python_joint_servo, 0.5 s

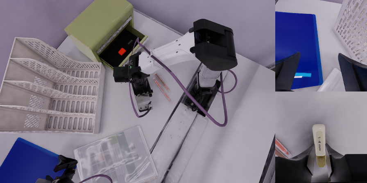R joints 29 105 62 -53 -13 -107, 250 -156 17, -21 15 -97, 68 73 -4, 22. L joints 4 86 12 63 2 -7, 359 320 96, 98 2 -19, 5 -99 12, 87. Camera 150 21 736, 14 -21 -97, -85 -53 -1
right.servo_j([0.511, 1.829, 1.076, -0.928, -0.232, -1.876])
right.gripper.move(0.022)
left.servo_j([0.065, 1.495, 0.206, 1.101, 0.040, -0.118])
left.gripper.move(0.087)

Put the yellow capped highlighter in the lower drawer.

right.servo_j([0.412, 1.601, 1.210, -1.019, -0.199, -1.642])
right.gripper.move(0.000)
